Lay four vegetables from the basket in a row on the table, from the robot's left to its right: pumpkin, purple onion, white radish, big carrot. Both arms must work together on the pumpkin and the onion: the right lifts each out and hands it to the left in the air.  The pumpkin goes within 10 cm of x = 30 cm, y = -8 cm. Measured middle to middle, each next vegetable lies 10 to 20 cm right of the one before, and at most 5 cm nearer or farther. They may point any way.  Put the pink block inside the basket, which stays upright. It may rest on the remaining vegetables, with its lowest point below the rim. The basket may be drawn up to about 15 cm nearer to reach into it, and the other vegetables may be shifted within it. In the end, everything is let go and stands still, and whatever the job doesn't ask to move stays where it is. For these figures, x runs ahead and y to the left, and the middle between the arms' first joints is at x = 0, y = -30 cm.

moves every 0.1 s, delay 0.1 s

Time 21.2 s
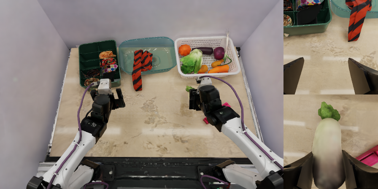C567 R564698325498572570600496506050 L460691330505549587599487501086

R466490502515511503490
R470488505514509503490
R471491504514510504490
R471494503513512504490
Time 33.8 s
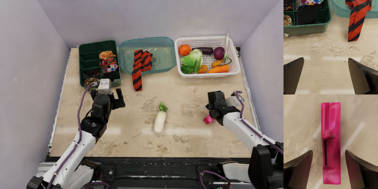C567 R600720316555575537555500416065 L460691330505549587599487501086

R501521496497499501500
R500519496497499501500
R500518495497499501500
R500518495496499501500
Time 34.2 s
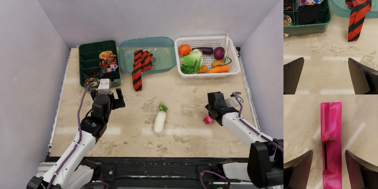C567 R600722316556575537555501416065 L460691330505549587599487501086

R500517494496499501500
R499515494496499501500
R499514493496498501500
R499513493496498501500
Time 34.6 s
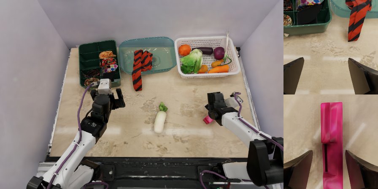C567 R601724317556574537555501416065 L461691330505549587599487501086

R499513492496498501500
R498512492496499501500
R498511493496499501500
R498508496497499501500
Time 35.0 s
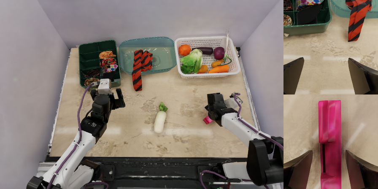C567 R601725316556575536555499416065 L461691330505549587599487501086

R498504498498499501460
R498502500499499501460
R498500500500499501460
R499500500500500501465
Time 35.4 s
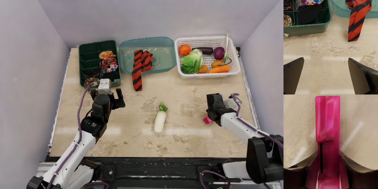C567 R601727315555576535556498417036 L461691330505549587599487501086

R499500500500500501465
R499500500500500501465
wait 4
R499494500
R499487500
R499469504500498500490
R499451507500495500490
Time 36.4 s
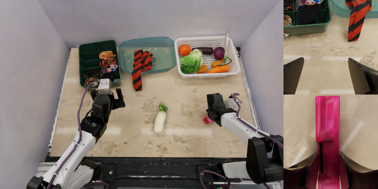C567 R600726314554576535556498417036 L461691330505549587599487501086

R500433521503489498490
R502423532505483497490
R503425539504478496490
R502430541502474495490
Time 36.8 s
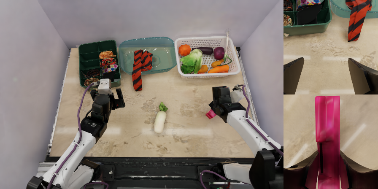C567 R599710321549576542564501423036 L461691330505549587599487501086

R501445542501475495490
R499457543501477495490
R498470543500479495490
R499481531499485496490
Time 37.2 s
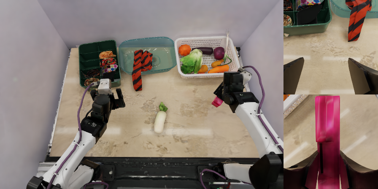C567 R599695334539574554579502439036 L461691330505549587599487501086

R499482534501486497490
R500481539503487497490
R500479550505486497490
R500482541505489497490
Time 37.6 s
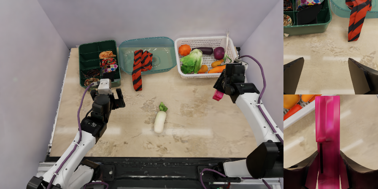C567 R599693343532576557587500451036 L461691330505549587599487501086

R499484543506489498490
R499483547507489498490
R499482557509489498490
R500483547508491498490
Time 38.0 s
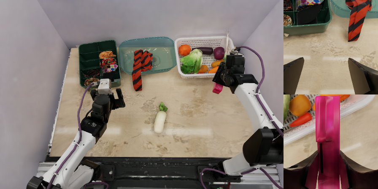C567 R598694354526576559592499461036 L461691330505549587599487501086

R499484546508491498490
R499482548508490498490
R500480557509489498490
R500484544508492498490
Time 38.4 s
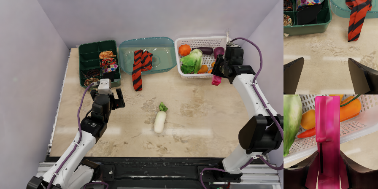C567 R598694367520575563595500470036 L461691330505549587599487501086

R500488541506491498490
R499488542505490498490
R499483553507489498490
R500485541506491498490
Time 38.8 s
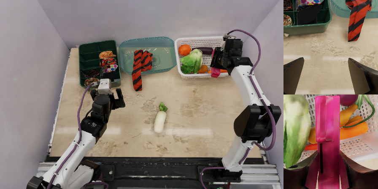C567 R597694379514573566598501479036 L461691330505549587599487501086

R499493535504491498490
R499499535503491498490
R499497539505491498490
R499509531504494499490
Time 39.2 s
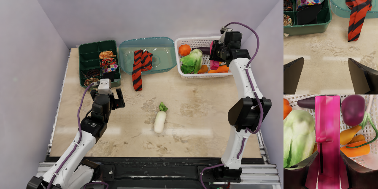C567 R597696391509572569599500487036 L461691330505549587599487501086

R500519519502496499490
R500521513502498499490
R501518514504498499490
R501511514506499499490
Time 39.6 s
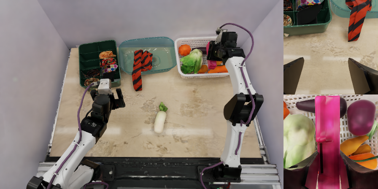C567 R597705395506574567600500492036 L461691330505549587599487501086

R502511515506500499490
R502509516506500499490
R502508516507500499490
R502506514506500499490
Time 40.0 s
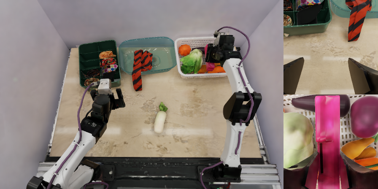C567 R597710396505574567600500492036 L461691330505549587599487501086

R502505513506500499490
R502501514506500498490
R502501514507500498490
R502503512505501499490
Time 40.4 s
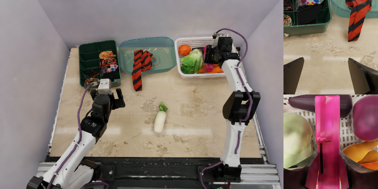C567 R597714397505574567600500493036 L461691330505549587599487501086

R502504510504501499490
R501507508503501499490
R501509507
R501509507
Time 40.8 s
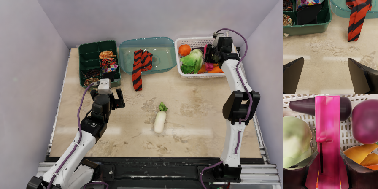C567 R597714398505572569600500493036 L461691330505549587599487501086

R501509506
R501509504
R500509504
R500509504
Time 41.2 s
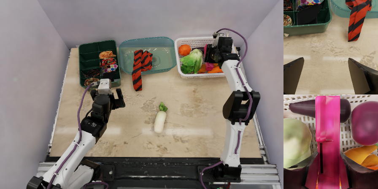C567 R597714399505571570600500493036 L461691330505549587599487501086

R500509504
R500509503
R499509502
R499509500
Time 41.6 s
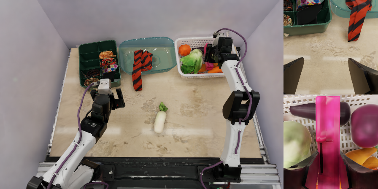C567 R598714400505570571600500493036 L461691330505549587599487501086

R499509499
R498508498
R498508497
R498507496
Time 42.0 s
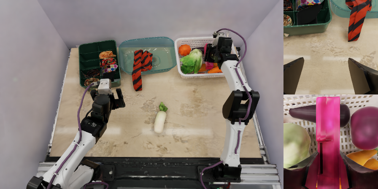C567 R598714401506569572600500492036 L461691330505549587599487501086

R498507496
R499507496
R500507496
R500507496
R500506496
R500506496
R500506496
R500506496
R500506496
R500506496
R500506496
R500506496497500500529
R500506496497500500529
R500505496497500500528
R500488502
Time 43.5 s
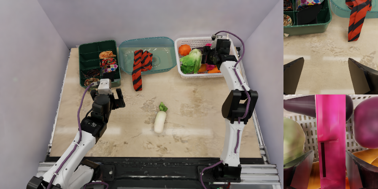C567 R598720399505573568600500492062 L461691330505549587599487501086

R500476504505500500500
R500476504505500500500
R500477504505500500500
R501471503504500500500
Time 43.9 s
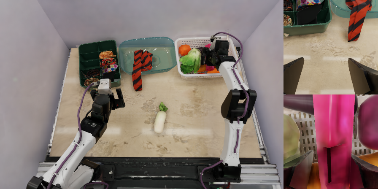C567 R597722399505573568600500493063 L461691330505549587599487501086

R501465502504500500500
R500447499503500500500
R500429497504499500500
R499428486499498500500
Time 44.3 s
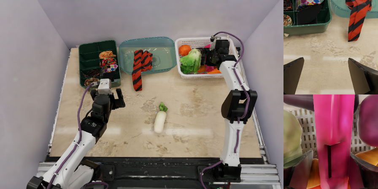C567 R597720397505576564600499493064 L461691330505549587599487501086

R498434476496496500500
R498447475495495500500
R497462468491493500500
R496472464489493501500
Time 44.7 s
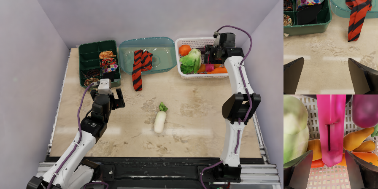C567 R597708389505583556600498494064 L461691330505549587599487501086

R496477469491493501500
R497490475494494501500
R497500482498494501500
R498501489501495502500
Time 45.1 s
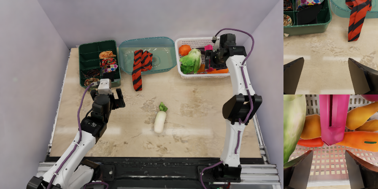C567 R596710376503592540600498499064 L461691330505549587599487501086

R499497495507496502500
R501495496509497502500
R503494482508498501500
R504491475507498501500
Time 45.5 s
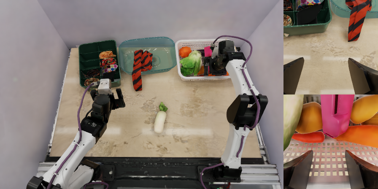C567 R595714368501593537600498501064 L461691330505549587599487501086

R506487472508499501500
R507485472507499501500
R508485478508499502500
R507486483508499502500
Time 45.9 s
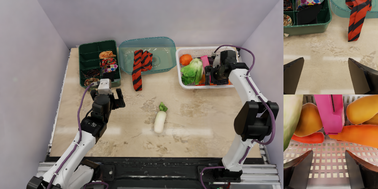C567 R595714354501594535600498502064 L461691330505549587599487501086

R506488488507499502500
R506489491506499501500
R505490494506499501500
R504491496506499501500
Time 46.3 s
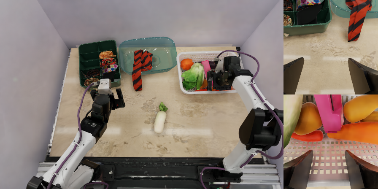C567 R596713347501593536600498502064 L461691330505549587599487501086

R504492497505499501500
R504493501505499501500
R504493501504499501500
R504494499504499501500
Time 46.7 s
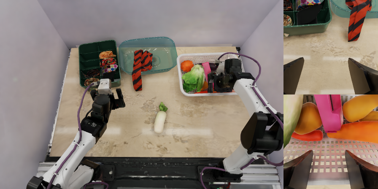C567 R596713344501593537600498502064 L461691330505549587599487501086

R504494497504499501500
R504494496503499502500
R504494499503499502500
R504494502503499502500
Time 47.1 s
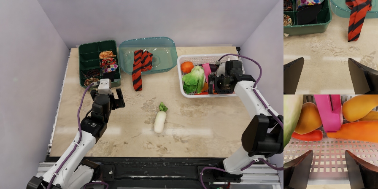C567 R597712342501593538600498502064 L461691330505549587599487501086

R504494503503499501500
R504494503503500501500
R504494503503500501500
R504494503503500501500
R503495503503500501500
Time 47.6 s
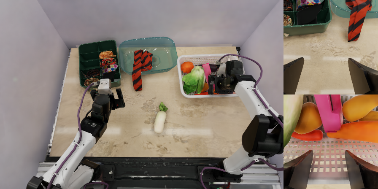C567 R597712342500593538600499503064 L461691330505549587599487501086

R503495504503500500500
R501496504
R500497504
R499498504
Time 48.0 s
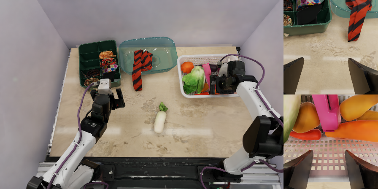C567 R598711342500592539600499502064 L461691330505549587599487501086

R499498504
R499498504
R499498504
R499498504
R499498504
R499499503
R499499502
hold
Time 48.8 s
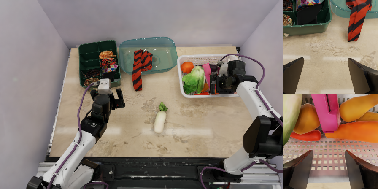C567 R598711342500592540600499502064 L461691330505549587599487501086

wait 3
R499493501
R499486502
R499467504
R499447507
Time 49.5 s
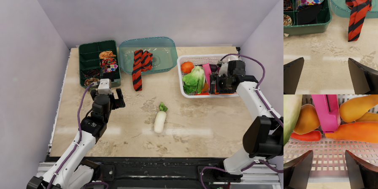C567 R598710342500592540600499502064 L461691330505549587599487501086

R499429510
R498424506
R489446507497495501520
R479474510494491501520
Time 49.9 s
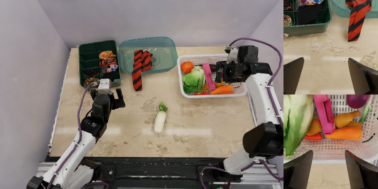C567 R599685350501587550600498502067 L461691330505549587599487501086

R473503513491489501514
R466522518491486501500
R465526522494485501500
R466524527498484501500
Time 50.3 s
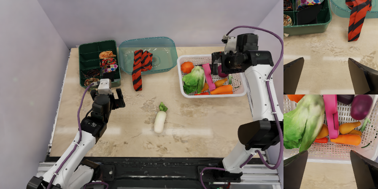C567 R591679356496587549599498512083 L461691330505549587599487501086

R473518524500487501500
R473518528502486501500
R472518532504486501500
R468517539506485501500
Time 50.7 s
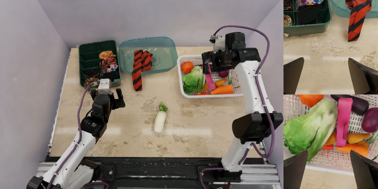C567 R584684361490587548597498524083 L461691330505549587599487501086

R471517535505486501500
R473516530504487501500
R478514526504489501500
R480512525504490501500
